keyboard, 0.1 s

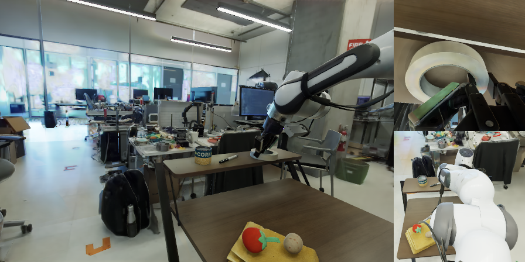R 270 221 771, -25 93 28, -77 -1 -63, 23. Camera 371, 1 17 98, 100 -5 0

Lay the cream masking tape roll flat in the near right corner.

> x23
